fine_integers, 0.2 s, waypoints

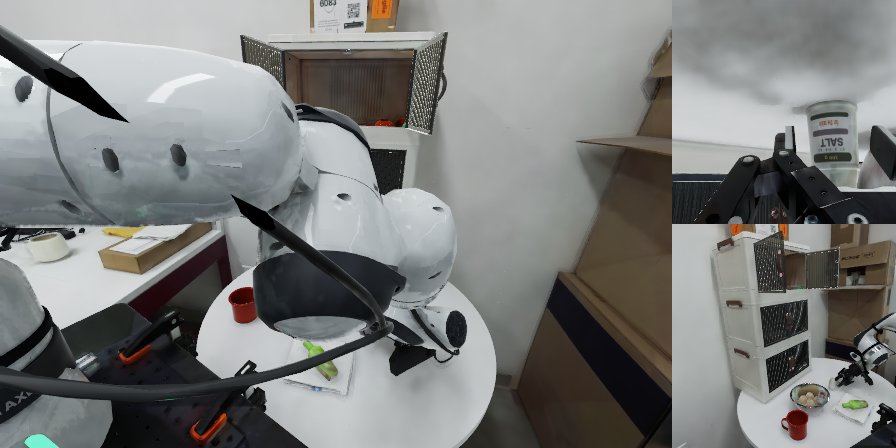R 617 -147 35, 42 67 -61, -85 53 0, 59. Camera 15 -368 625, 80 46 -39, 50 -86 2
61745,-14743,3494,-11072,19963,5450,5894

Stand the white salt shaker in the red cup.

60667,-15581,6703,-10951,22241,4572,5841
